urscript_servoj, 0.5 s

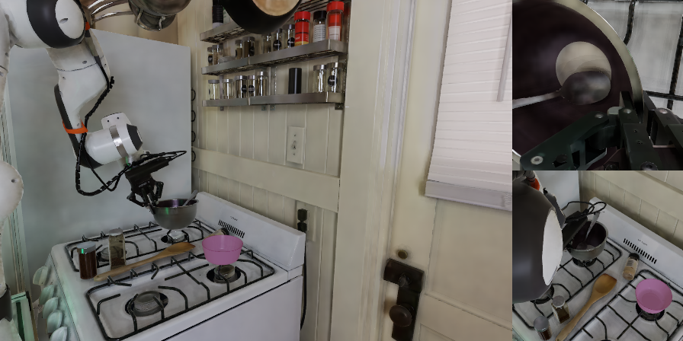R joints 31 15 10 -128 -37 148 -21, 463 359 130, 32 -8 -94, -95 -4 -32, 10. Camera 77 -646 463, 64 75 -18, 76 -64 2
servoj([0.5464, 0.2533, 0.1714, -2.2373, -0.6390, 2.5892, -0.3731])
rq_move(227)

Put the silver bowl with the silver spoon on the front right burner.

servoj([0.5404, 0.0728, 0.2009, -2.2838, -0.4962, 2.4749, -0.5027])
rq_move(254)
